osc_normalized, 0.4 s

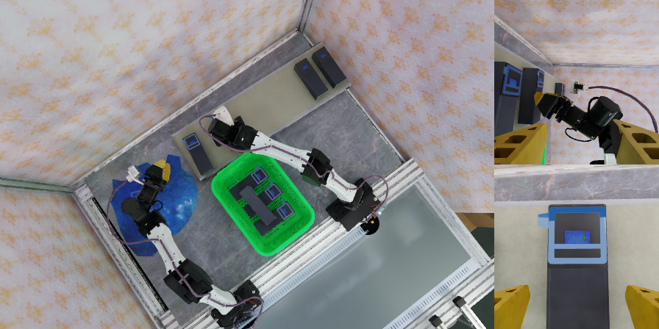R 527 -110 107, 49 -8 -87, -16 -99 -1, 77. L 545 147 223, 39 -92 -5, 3 -3 100, 51. Camera 241 35 1424, 10 -9 -99, -66 -75 0

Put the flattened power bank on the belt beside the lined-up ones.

[0.012, 0.001, -0.072, 0.002, -0.002, 0.001, -0.42, 0.000, 0.000, 0.000, 0.000, 0.000, 0.000, -0.12]
